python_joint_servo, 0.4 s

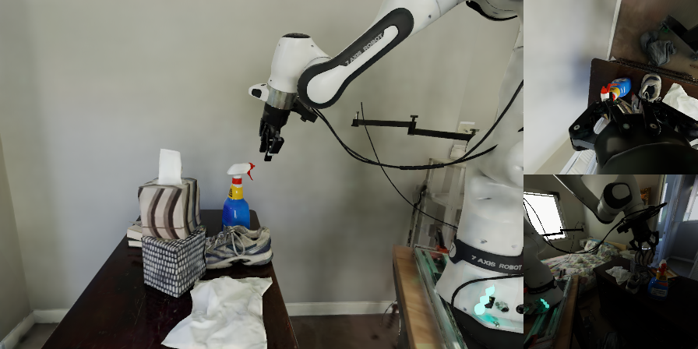R joints -2 -6 -6 -133 -27 144 -29, 561 -121 315, 28 -29 -92, -60 69 -40, 47. Camera 289 673 460, 32 -91 -25, -94 -35 6
arm.servo_j([-0.044, -0.101, -0.105, -2.323, -0.474, 2.519, -0.508])
arm.gripper.move(0.047)

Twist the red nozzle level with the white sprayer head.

arm.servo_j([-0.075, 0.018, -0.136, -2.241, -0.545, 2.645, -0.583])
arm.gripper.move(0.048)
